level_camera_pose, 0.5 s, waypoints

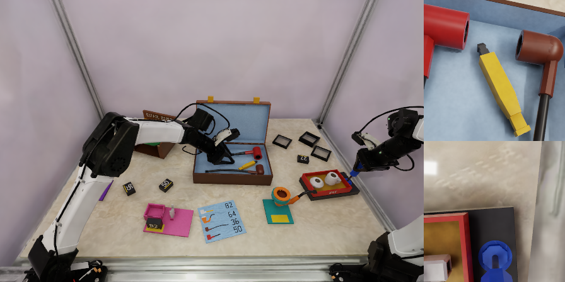R 515 530 485, -6 94 34, 99 2 13, 21. L 76 567 566, 81 59 -1, 10 -15 -98, 38. Camera 638, 1 65 76, 100 -1 0
R629632371494594534599502513021 L519642392581559499510485402038

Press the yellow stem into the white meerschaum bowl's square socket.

R629633371494594534599502513001 L521640390580559505521480404043
